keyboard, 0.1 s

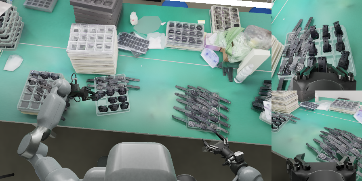R 432 1191 283, -31 59 75, 93 0 38, 89. L -252 1304 582, 55 81 21, 12 18 -98, 20. Camera 1414, 1 90 43, 100 -1 0

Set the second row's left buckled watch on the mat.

L> a13 f4 w2 x20
